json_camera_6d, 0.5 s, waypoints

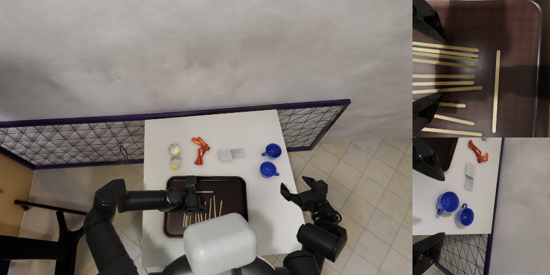R 369 181 1099, -22 -44 87, 96 -26 11, 92. L -69 378 1283, 1 44 90, 100 -1 0, 91. Camera 1316, -1 -44 -90
{"right": {"position": [0.369, 0.181, 1.099], "rotation": [-0.176, -0.859, -0.480, 0.960, -0.257, 0.108], "gripper": 0.092}, "left": {"position": [-0.069, 0.378, 1.283], "rotation": [-0.007, -0.898, 0.441, 1.000, -0.010, -0.004], "gripper": 0.091}}

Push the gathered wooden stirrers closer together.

{"right": {"position": [0.369, 0.181, 1.099], "rotation": [-0.176, -0.859, -0.480, 0.960, -0.257, 0.108], "gripper": 0.092}, "left": {"position": [-0.068, 0.373, 1.274], "rotation": [-0.007, -0.897, 0.442, 1.000, -0.009, -0.003], "gripper": 0.065}}
